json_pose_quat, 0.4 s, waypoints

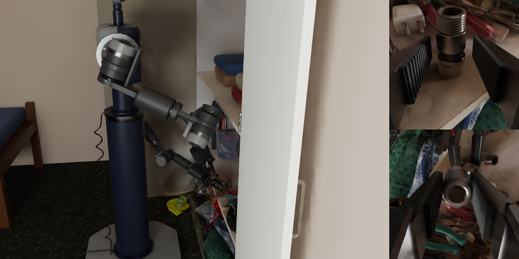R 398 -106 138, 38 30 -88, 71 51 48, 25. L 469 -62 29, 74 -58 -34, -62 -79 1, 38. Camera 80 -1768 977, 13 93 -34, 99 -14 0
{"right": {"position": [0.398, -0.106, 0.138], "rotation": [0.104, 0.438, 0.864, 0.227], "gripper": 0.025}, "left": {"position": [0.469, -0.062, 0.029], "rotation": [0.190, 0.774, -0.264, 0.543], "gripper": 0.038}}

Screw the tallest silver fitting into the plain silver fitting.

{"right": {"position": [0.397, -0.112, 0.132], "rotation": [0.104, 0.444, 0.863, 0.220], "gripper": 0.007}, "left": {"position": [0.469, -0.063, 0.031], "rotation": [0.191, 0.774, -0.264, 0.543], "gripper": 0.031}}
